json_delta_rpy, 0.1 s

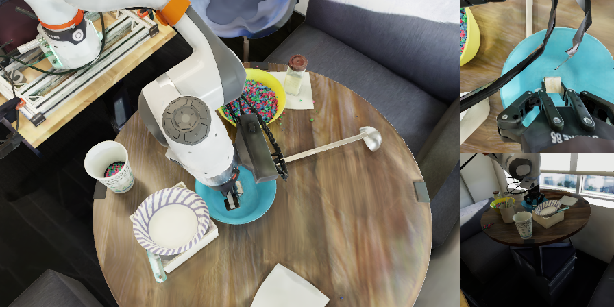R 699 -62 32, 9 20 -98, 84 -54 -3, 31. Camera 890 -287 786, -30 34 -89, 75 67 0

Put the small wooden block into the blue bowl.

{"arm": {"position": {"x": 0.0, "y": -0.3, "z": -0.4}, "grip": 0.55}}
